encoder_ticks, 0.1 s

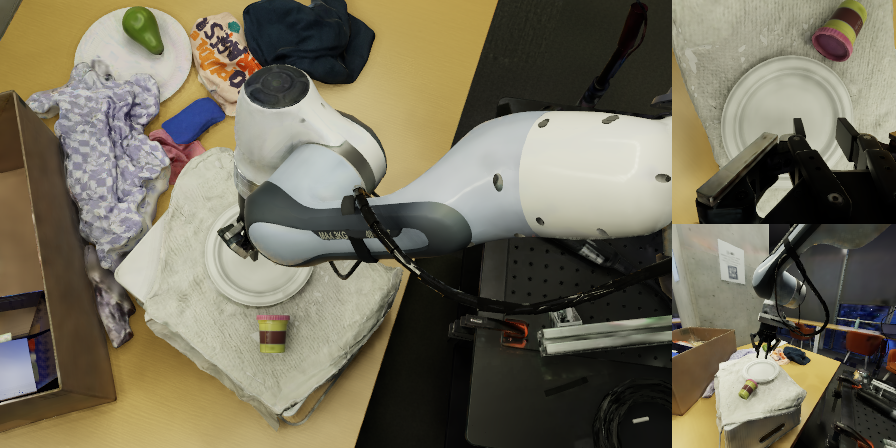R joints 35 37 -34 -100 46 130 17, 675 116 253, 8 27 -96, 64 72 26, 34. Camera 513 372 1274, 6 -29 -96, -98 -19 0
2449,2470,1663,907,2577,3527,2246,34

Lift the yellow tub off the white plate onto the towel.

2319,2488,1722,946,2643,3453,2019,25
